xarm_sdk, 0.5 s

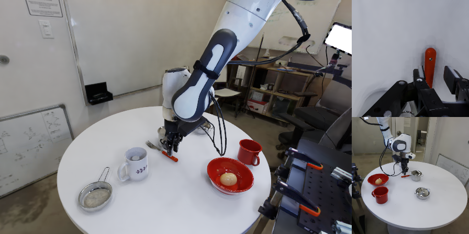R 587 76 43, -3 0 -100, -1 100 0, 34. Camera 231 523 510, 55 -70 -47, -77 -64 6
arm.set_servo_cartesian([587.2, 76.2, 43.2, 179.9, -1.9, -179.3])
arm.set_gripper_position(325)

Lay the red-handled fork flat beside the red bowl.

arm.set_servo_cartesian([593.0, 75.4, 18.0, 179.8, -0.3, -179.3])
arm.set_gripper_position(322)
